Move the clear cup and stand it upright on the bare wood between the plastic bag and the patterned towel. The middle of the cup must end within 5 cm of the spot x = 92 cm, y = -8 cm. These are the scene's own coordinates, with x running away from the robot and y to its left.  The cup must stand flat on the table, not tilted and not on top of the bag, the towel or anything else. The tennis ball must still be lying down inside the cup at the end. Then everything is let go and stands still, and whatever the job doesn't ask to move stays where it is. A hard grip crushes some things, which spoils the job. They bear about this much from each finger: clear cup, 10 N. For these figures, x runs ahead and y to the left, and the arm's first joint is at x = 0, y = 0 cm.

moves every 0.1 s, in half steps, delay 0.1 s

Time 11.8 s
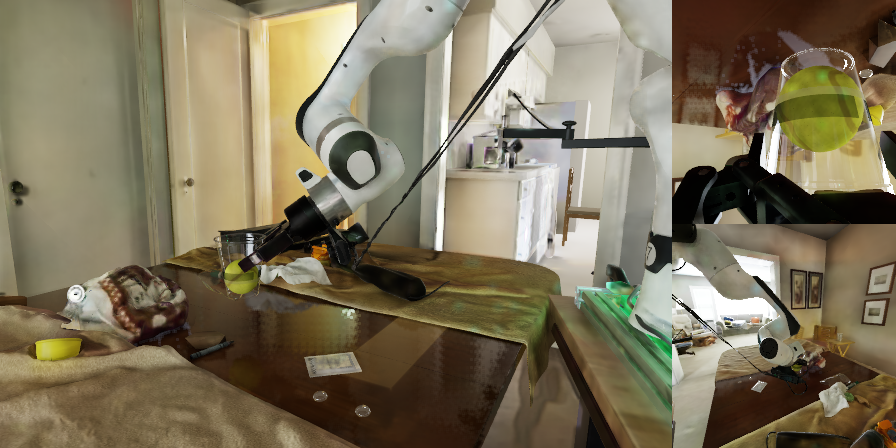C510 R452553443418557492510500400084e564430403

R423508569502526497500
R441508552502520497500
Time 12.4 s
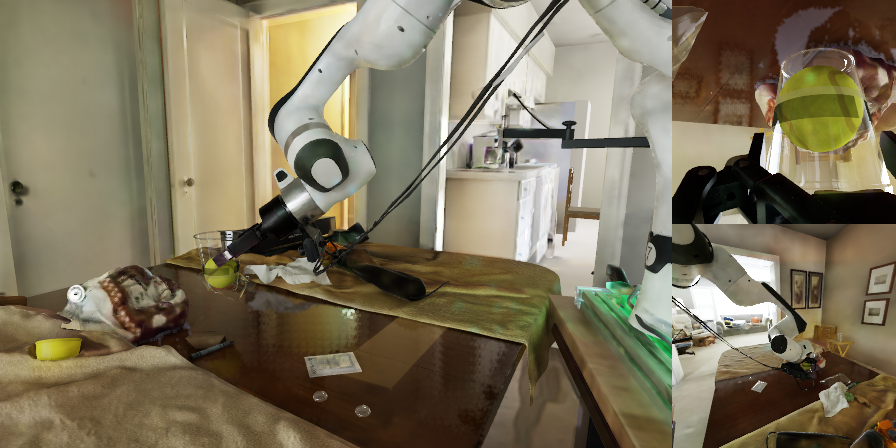C510 R438553455418557504494499400084e557441404

R436502556503520499500
R432504558502520497500
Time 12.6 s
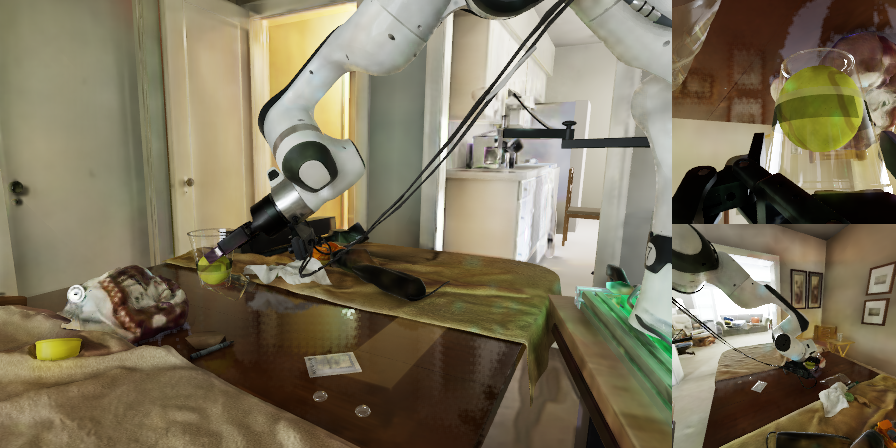C510 R434553459418557508490499401084e555445405

R427502562502522497500
R421502568504522498500
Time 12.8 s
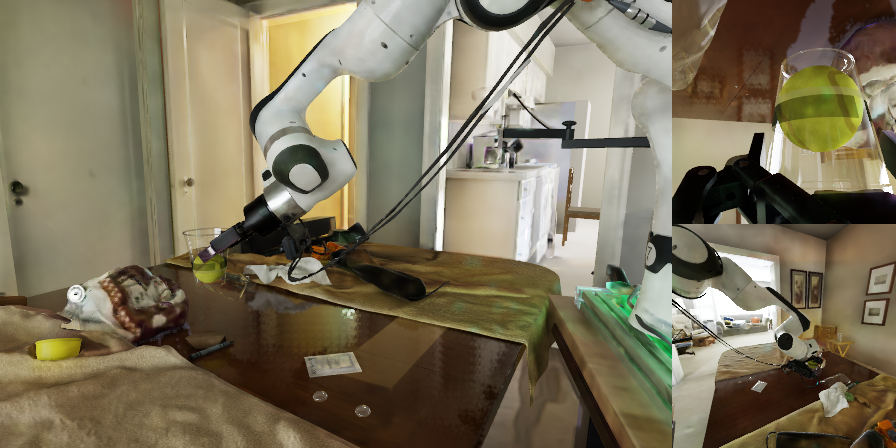C510 R430553463419558512485499401084e553449406

R417502570503524499500
R426504560503520499500
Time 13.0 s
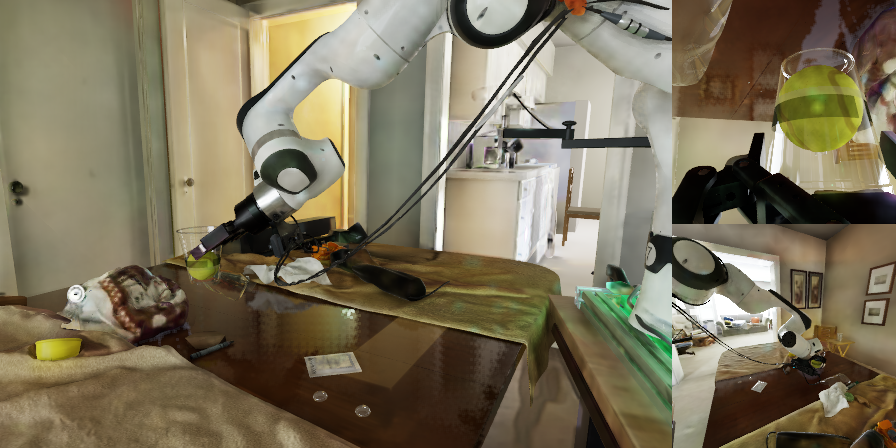C510 R425553468420558516479498402084e551455407

R425514559504520500500
R425522559504518500500
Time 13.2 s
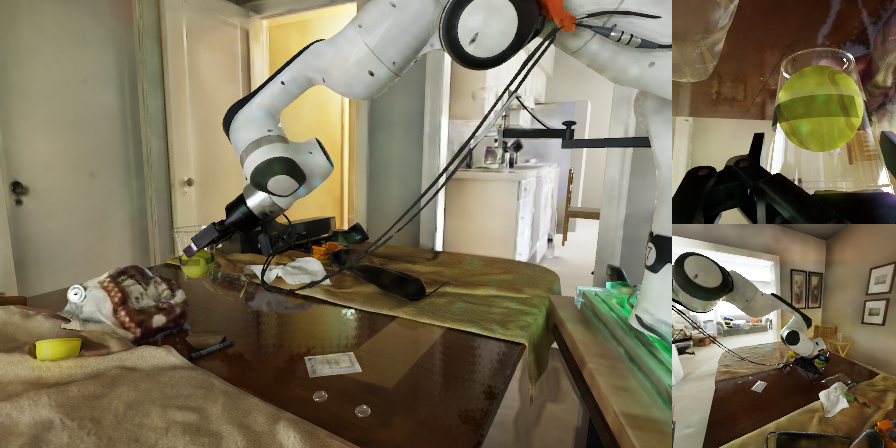C510 R422553471421559518476498403084e549460409

R439518544506514502500
R446530537505510503500
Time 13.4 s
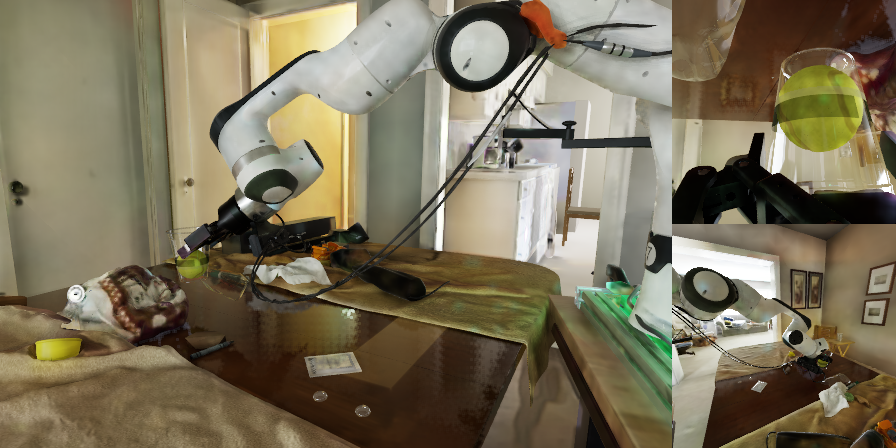C510 R418555475423559521472498404084e548467411

R453534529505506503500
R460526522505504503500
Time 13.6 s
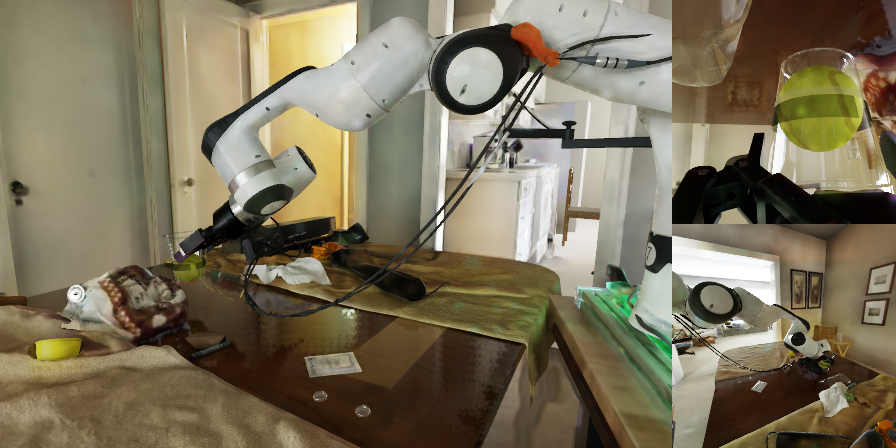C510 R415559478423560523470498405084e547475412

R466524516507502504500
R472520511507502504500
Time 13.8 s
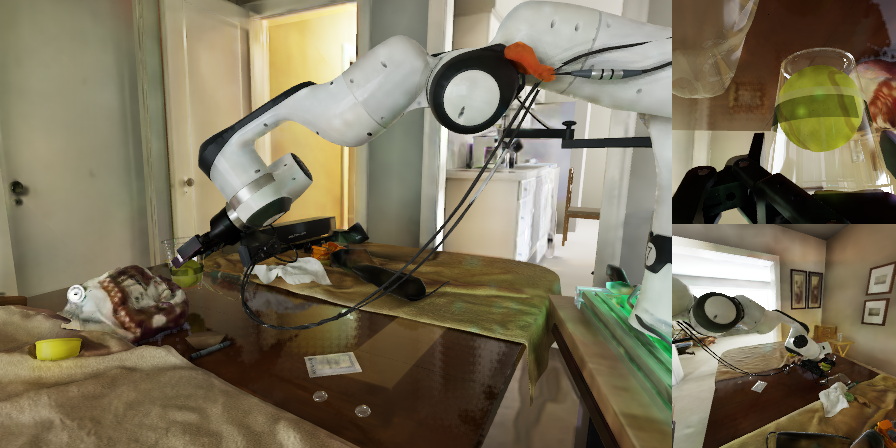C510 R414562479423560523469498405084e547479413

R475516505507500504500
R476508504507500504500
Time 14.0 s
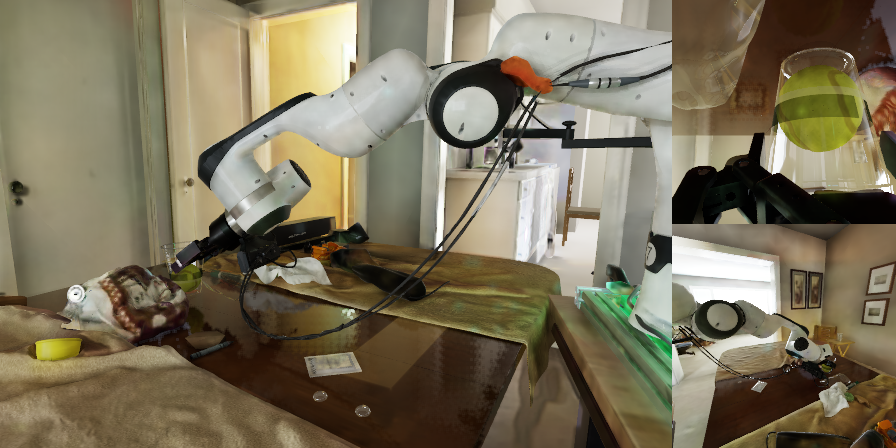C510 R413565480423560524469497405084e547484414

R480504502508500503500
R481502500508500503500
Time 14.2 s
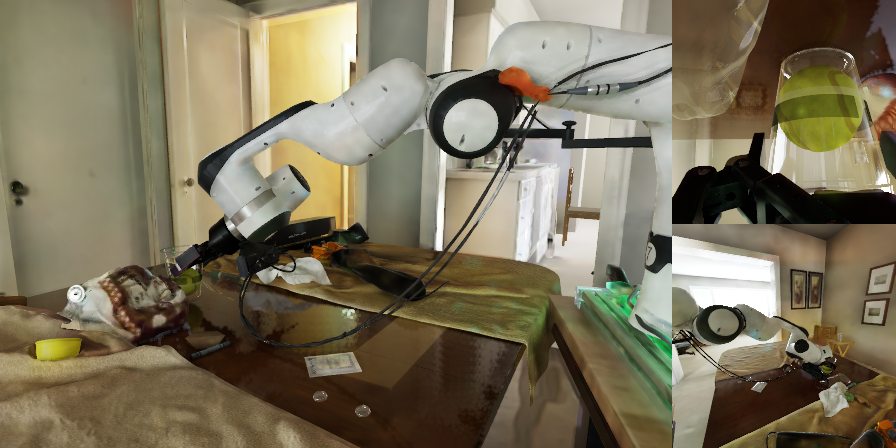C510 R413566480423559524468497405084e547487414

R482502498508498503500
R485502498508498503500
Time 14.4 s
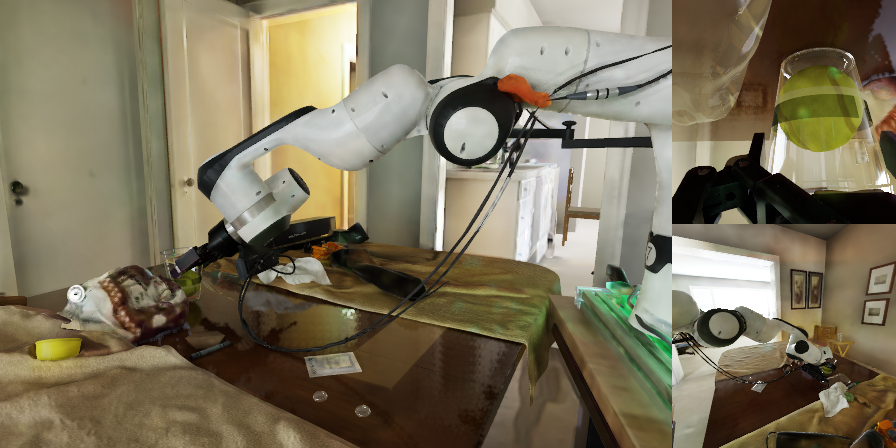C510 R412567480423559524468497405084e547489414

R487504499508498503500
R489506498507498500500
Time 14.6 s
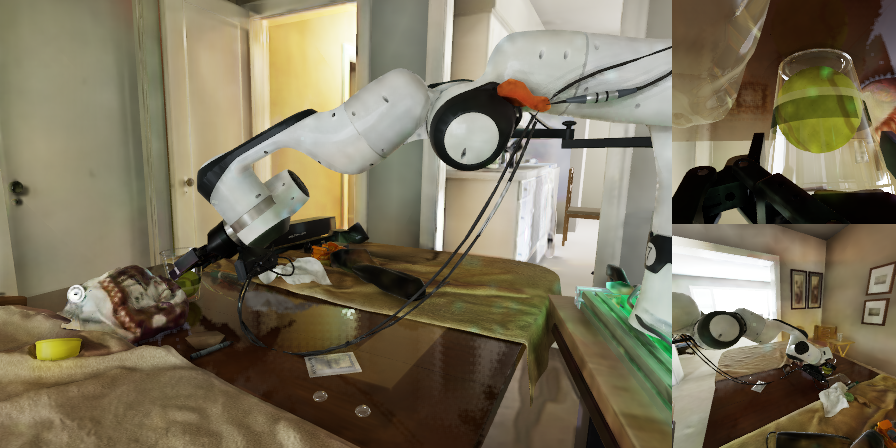C510 R412568480423559524468497405084e547491415

R489504498507498500500
R488498497507498500500
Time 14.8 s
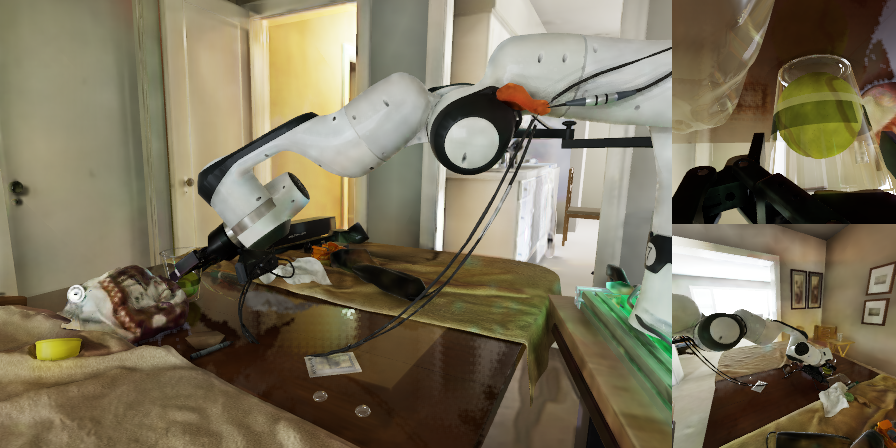C510 R412569481423559524468497405084e547491415

R489492495506498502500
R489490495506498502500
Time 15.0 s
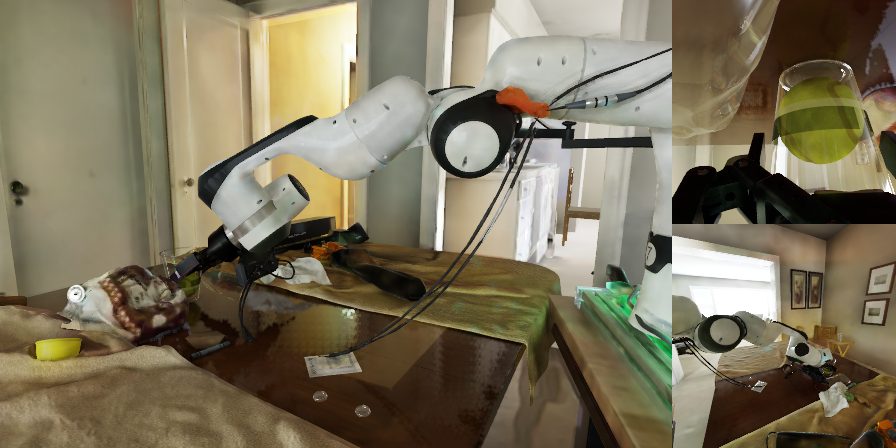C510 R412570481423559524468497405084e548492415

R489490495506498502500
R489490495506498502500
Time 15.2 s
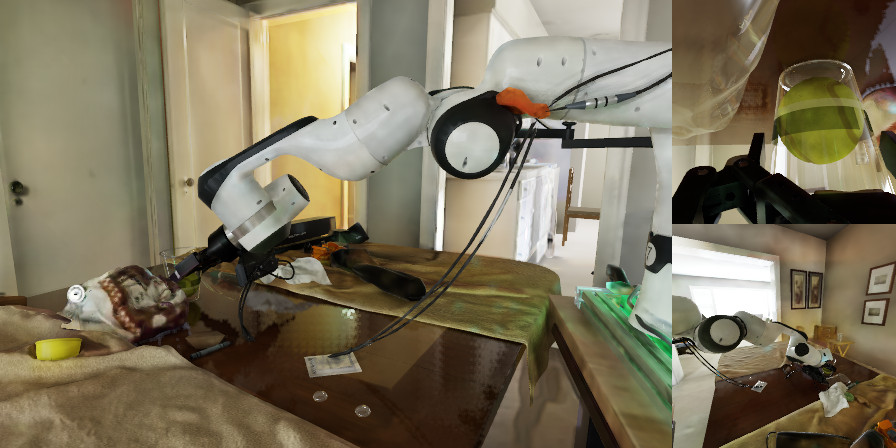C510 R412570481423559524468497405084e548493415

R490492496507500500500
R495496497
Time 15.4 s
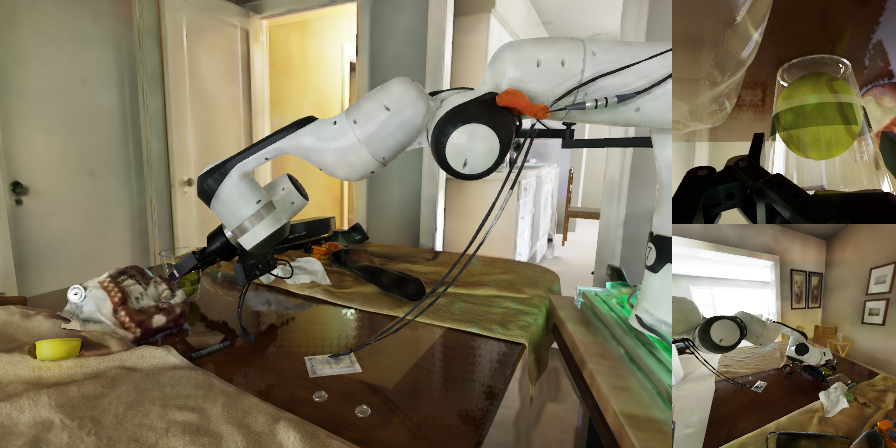C510 R411569481422558524469498405084e548493415

R496500495
R499502494
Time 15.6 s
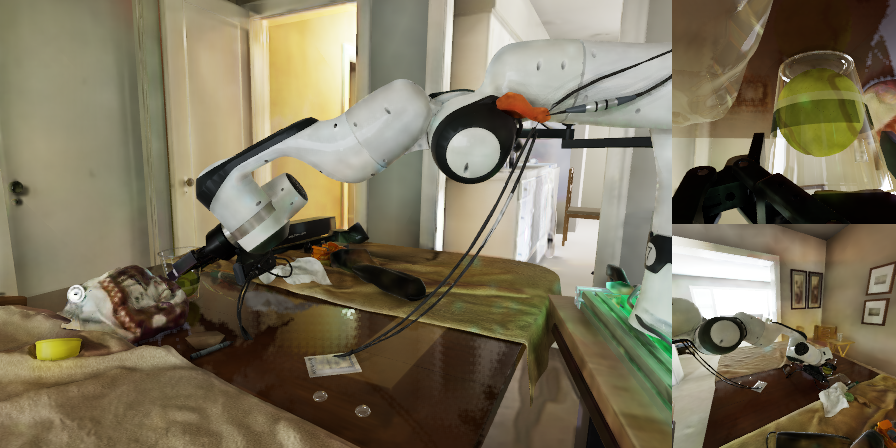C510 R410569481422558525469500405084e548494415

hold
hold
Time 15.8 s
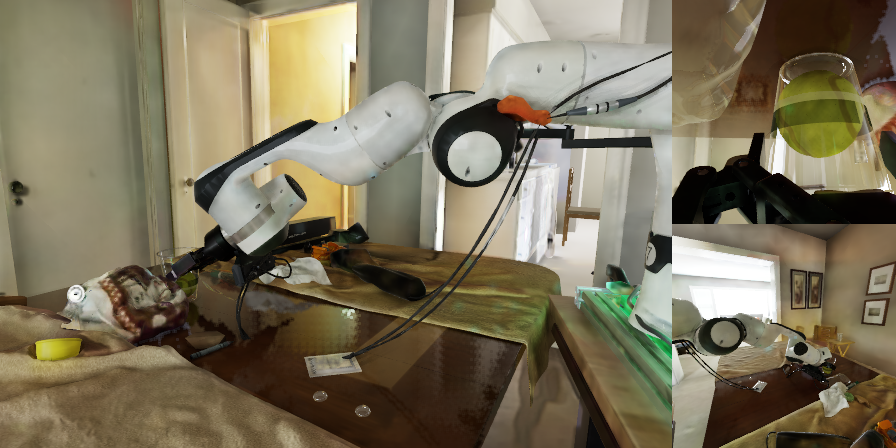C510 R410569480422558526469501405084e548495414

hold
hold
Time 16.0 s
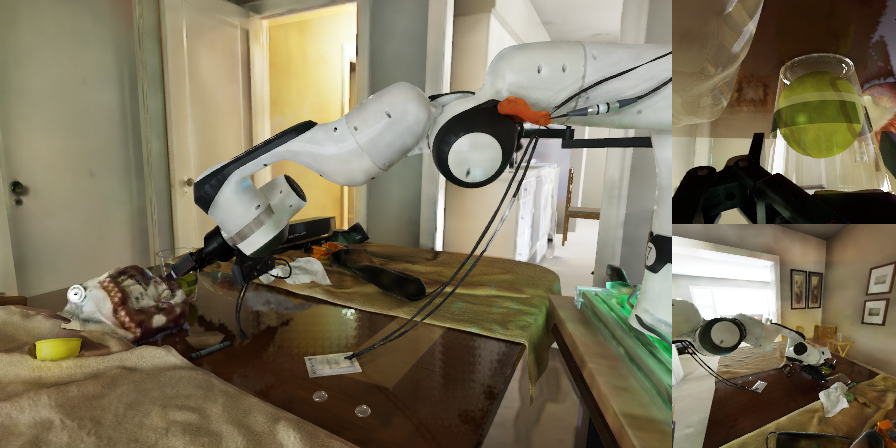C510 R410569480423558526469501405084e548495414

hold
hold
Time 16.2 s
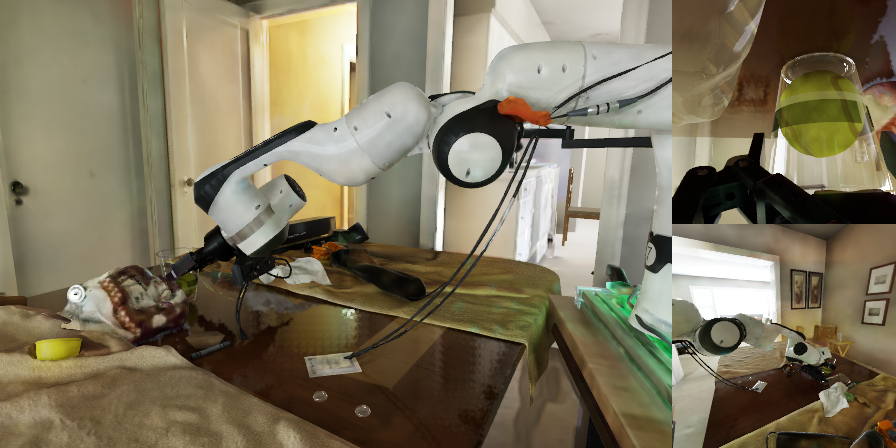C510 R410569480423558526469501405084e548495414

hold
R502500501498500499505
R502500501498500499505
hold
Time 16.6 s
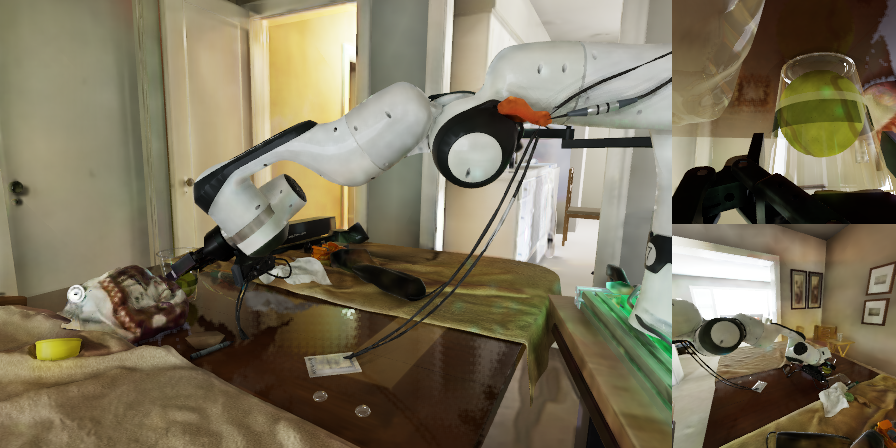C510 R410569480423558526468501405087e548495414

hold
hold
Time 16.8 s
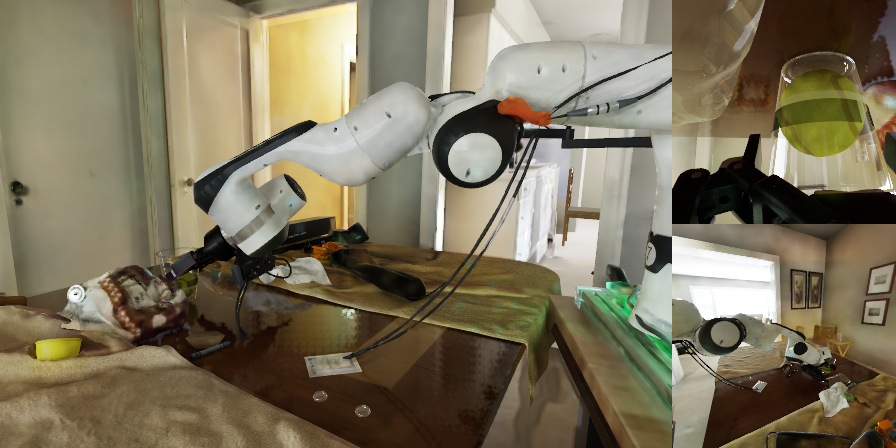C510 R410569480423558526468501405089e548495414

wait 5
R508494495
R517492492
R533486485
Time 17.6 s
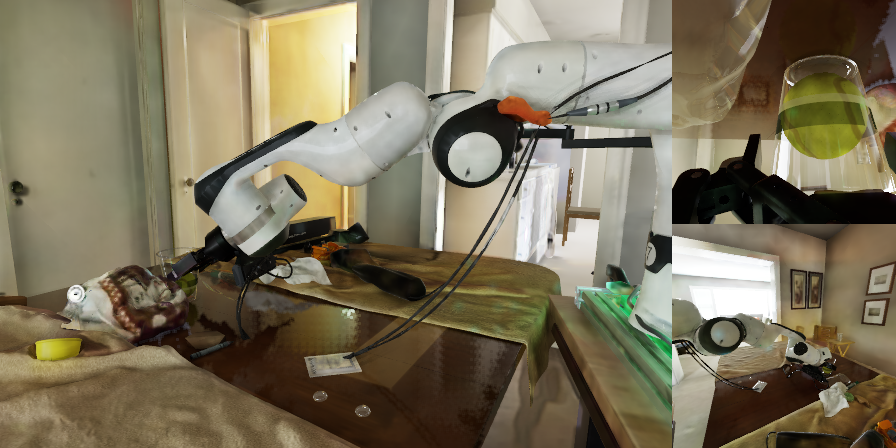C510 R411569481423558526468501405089e548494414

R546478480
R562462473
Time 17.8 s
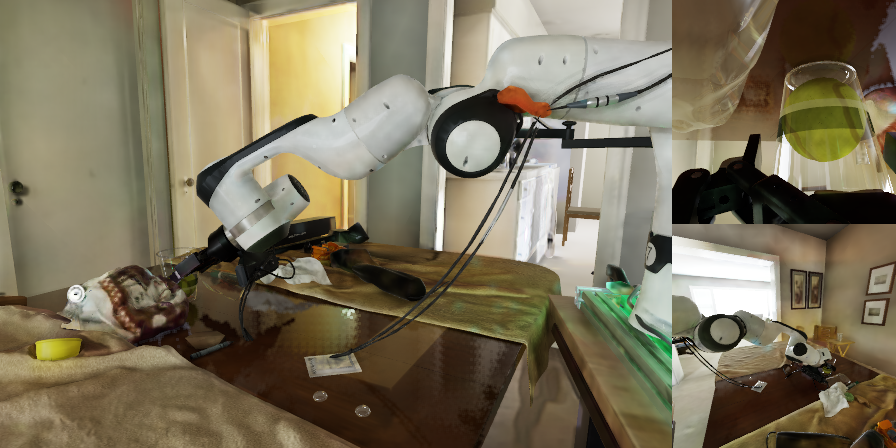C510 R413569480423558526468500405089e547491414

R573452468
R561458468
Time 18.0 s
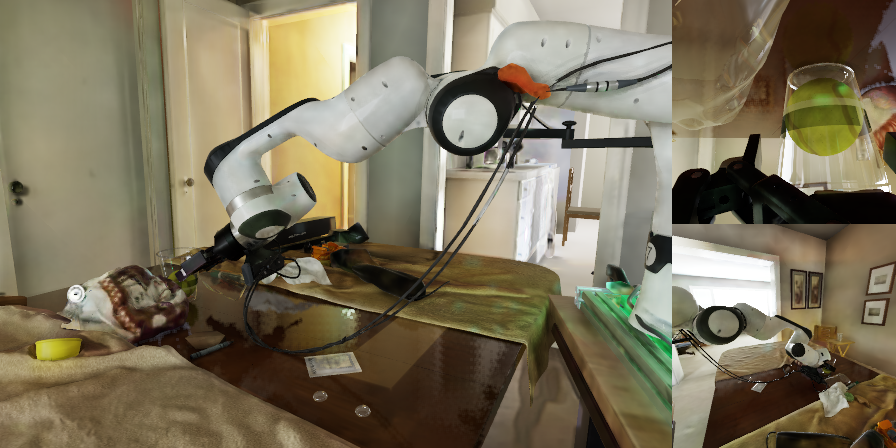C510 R416567480422557526468499405089e547483415

R568450460
R577446457
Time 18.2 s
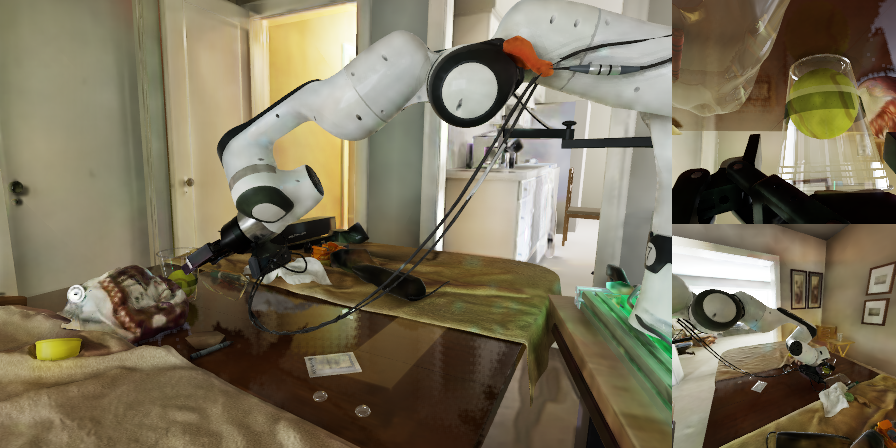C510 R421562479422556526467499405089e547472414

R577452457
R574454459
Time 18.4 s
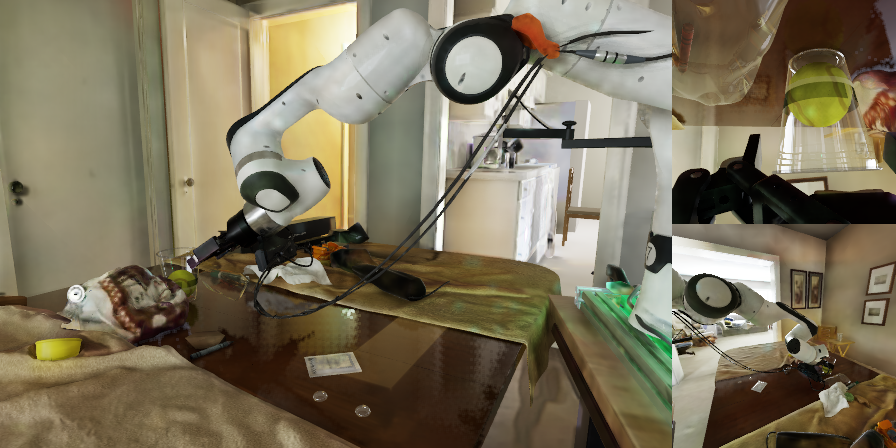C510 R425559477422557526468499405089e548464412

R556470464
R537484472
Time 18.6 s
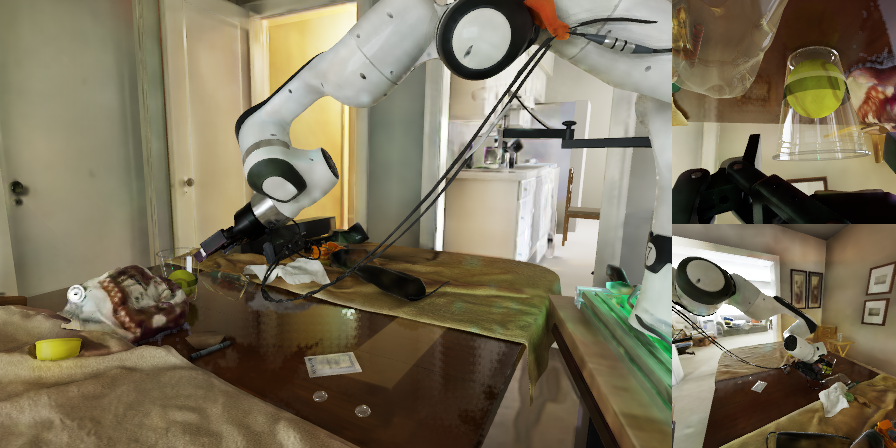C510 R429555476423558526467499405089e550458409

R522496476
R512502481
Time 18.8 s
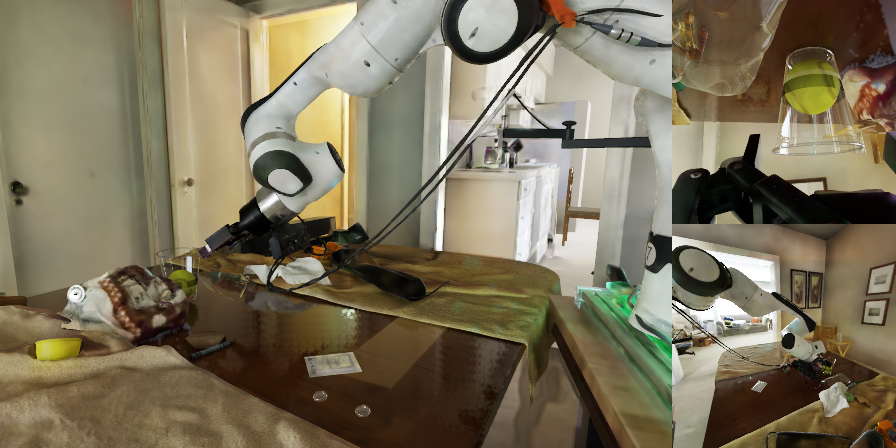C510 R431555475423558526468499405089e551455409

R505502484
R502500485
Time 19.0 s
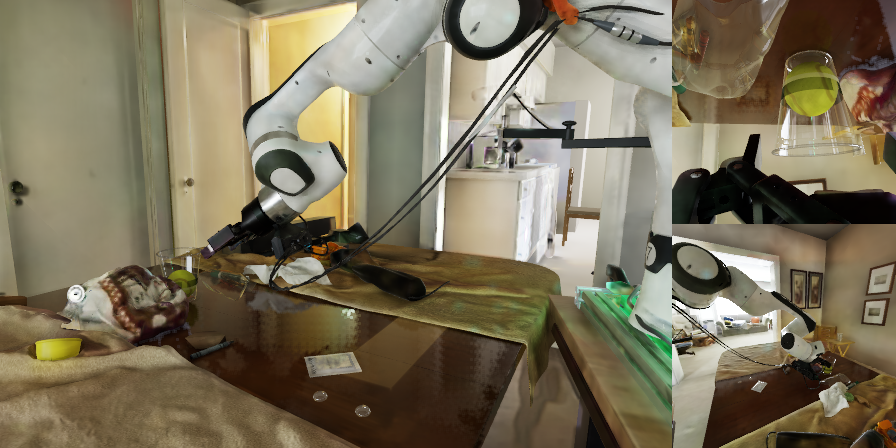C510 R432555475423558525468499405089e551454408

R500498488
R498496492
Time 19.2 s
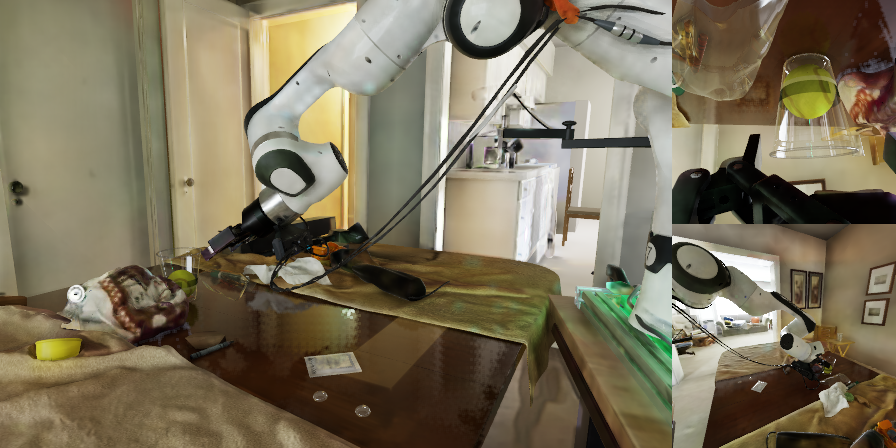C510 R432555474423558525468499405089e551454408

R499496497
hold
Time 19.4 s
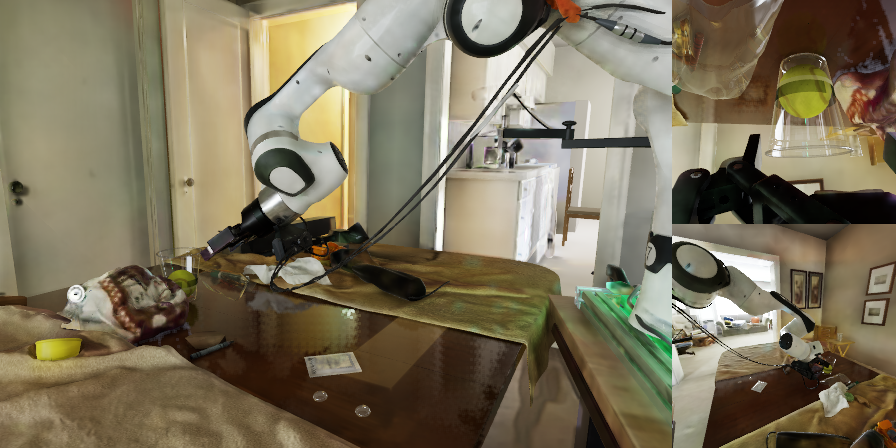C510 R432555473423558525469500405089e551454407

hold
hold
